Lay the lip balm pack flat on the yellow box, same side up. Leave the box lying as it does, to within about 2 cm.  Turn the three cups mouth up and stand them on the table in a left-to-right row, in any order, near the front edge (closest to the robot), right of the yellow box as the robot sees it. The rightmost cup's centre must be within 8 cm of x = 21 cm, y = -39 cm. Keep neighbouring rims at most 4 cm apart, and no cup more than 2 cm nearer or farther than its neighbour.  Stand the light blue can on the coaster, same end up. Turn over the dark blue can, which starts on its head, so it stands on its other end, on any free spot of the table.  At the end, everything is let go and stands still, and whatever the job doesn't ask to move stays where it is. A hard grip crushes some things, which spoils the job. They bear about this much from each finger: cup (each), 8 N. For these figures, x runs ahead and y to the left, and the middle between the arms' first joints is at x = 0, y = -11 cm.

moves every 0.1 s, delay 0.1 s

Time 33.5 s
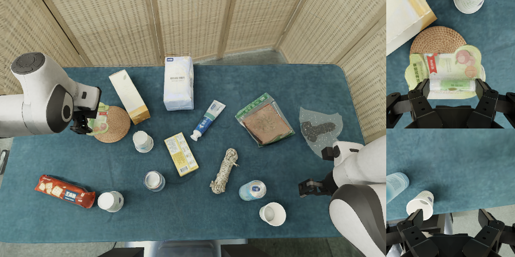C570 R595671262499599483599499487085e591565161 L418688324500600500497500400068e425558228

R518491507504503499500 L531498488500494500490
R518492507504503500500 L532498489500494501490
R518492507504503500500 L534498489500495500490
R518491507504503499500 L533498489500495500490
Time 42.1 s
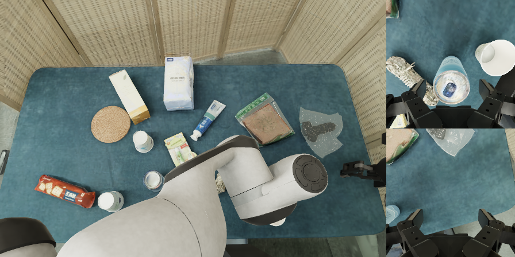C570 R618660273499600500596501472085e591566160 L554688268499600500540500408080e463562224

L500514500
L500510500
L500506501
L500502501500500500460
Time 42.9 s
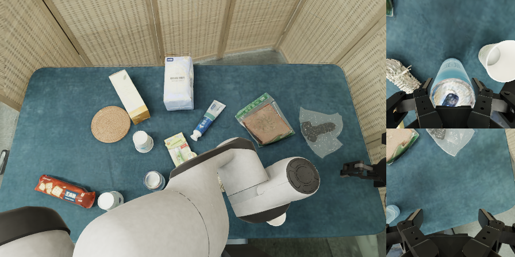C570 R618660273499600500596501472085e591566160 L554692268499600500540500408054e465564227

L500501500500500500460
L500501500500500500460
L500501500500500500460
L500479500
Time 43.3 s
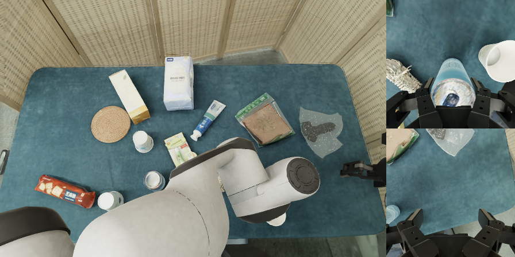C570 R618660273499600500596501472085e591566160 L554692268499600500540500408054e463563225

L500457500
L500438500
L499439499
L500471499
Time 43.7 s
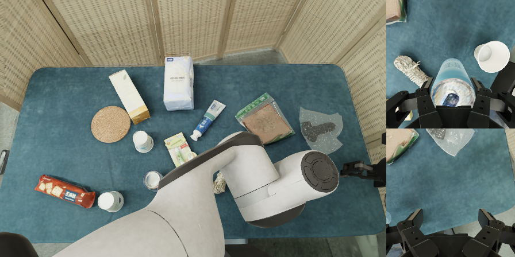C570 R618660273499600500596501472085e591566160 L554672268499600501540501408054e460559220

L500494500
L500504500
hold
L501495501
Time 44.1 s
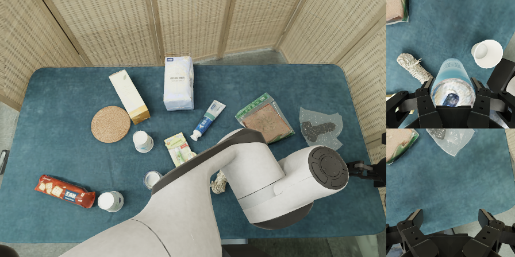C570 R618660273499600500596501472085e591566160 L554671268499600500540500408054e458558218

L501497500
hold
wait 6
R487501500 L487498507
R474503500500499500500 L475496513
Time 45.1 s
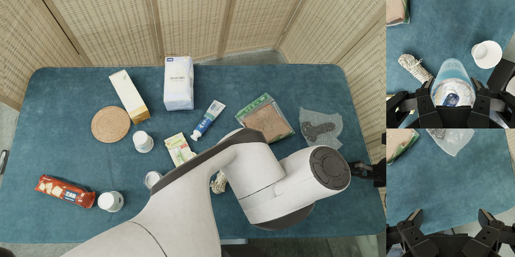C570 R617660273499600500596501472085e591566159 L553670268499600500540500408054e457557216

R466504500500498499500 L465494517
R469503501500498499500 L468494514
R471502501 L472495512
R469502501500498500500 L471496513
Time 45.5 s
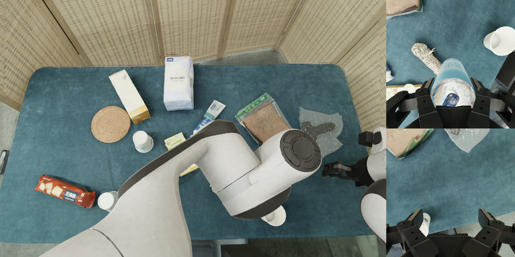C570 R603661273500600500597500475085e590567158 L540668275499600500540500408054e452554212

R468503501 L469495515
R468503502500499500500 L469496514
R469503502500498500500 L471496513
R469503502 L471496514
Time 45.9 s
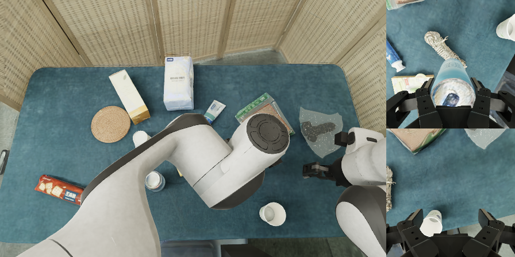C570 R590663273500600500598500478085e590567157 L527666281499600500540500408054e448552209

R469503501500499500500 L470496515
R469502501500498500500 L470496514
R468502501 L470496513
R468502502500498500500 L470496513
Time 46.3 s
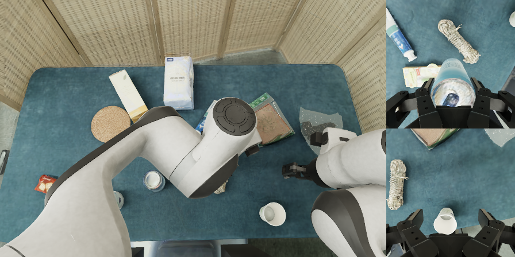C570 R577664273500600500598500481085e591567159 L514664287499600500540500408054e444551205

R468503502 L469496514
R468503502500498500500 L469497514
R469503502 L470498514
R469503502500499500500 L471497514
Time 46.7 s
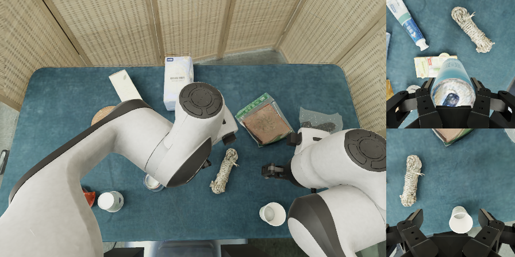C570 R563665274500600501599500484085e593565163 L501663294499600500540500408054e441550204

R469504502500498500500 L470497514
R468504502 L470497514
R468503502499498500500 L470499513
R469503502 L470499514
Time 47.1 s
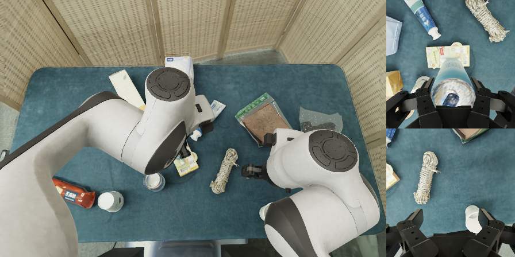C570 R550666274500600500599501487085e593563169 L489662300499600500540500408054e439550203

R469503503500499500500 L470499514
R469503503500498500500 L470498515
R468503502 L470499514
R468502502500498499500 L470500515
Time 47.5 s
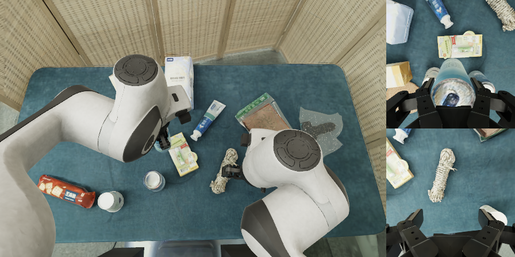C570 R537668274499600500599501490085e591559177 L476662306499600500540500408054e438550204

R468502503 L470501515
R468503502500499500500 L470501516
R469503503499498500500 L471502516
R468503503 L471502516
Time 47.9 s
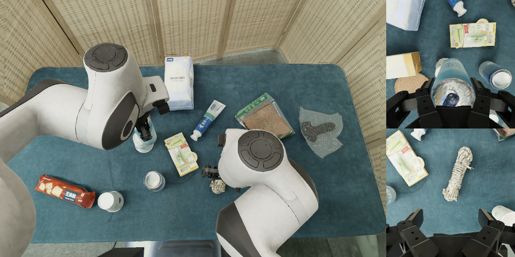C570 R524669274500600500600500493085e586555185 L463662312499600500540500408054e436550207

R467503503500498500500 L470503516
R468503502 L470504516
R469503502500499500500 L470504516
R468503502500498499500 L471505516
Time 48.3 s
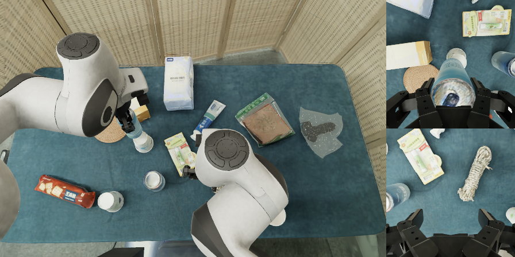C570 R511670274499600501600501496085e579552193 L450664318499600500540500408054e434551211

R467504503 L471505516
R467504502499498500500 L471506516
R468504503 L471508516
R468504503500498500500 L471509516
